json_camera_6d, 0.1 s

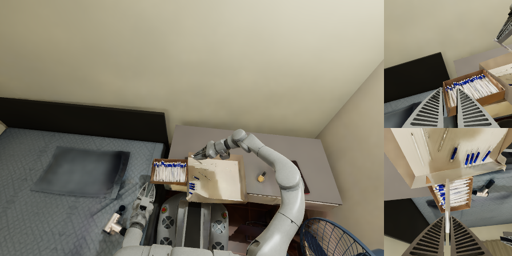R 20 180 1224, -73 37 58, -18 72 -67, 8. L -236 326 1102, 7 -50 86, 94 32 11, 27. Camera 1295, 1 -62 -78
{"right": {"position": [0.020, 0.180, 1.224], "rotation": [0.665, 0.592, 0.455, -0.177, 0.717, -0.674], "gripper": 0.008}, "left": {"position": [-0.236, 0.326, 1.102], "rotation": [0.332, -0.803, -0.496, 0.941, 0.319, 0.114], "gripper": 0.027}}

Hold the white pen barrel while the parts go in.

{"right": {"position": [-0.023, 0.151, 1.211], "rotation": [0.551, 0.687, 0.473, -0.221, 0.667, -0.711], "gripper": 0.003}, "left": {"position": [-0.236, 0.326, 1.102], "rotation": [0.333, -0.803, -0.495, 0.940, 0.320, 0.114], "gripper": 0.028}}
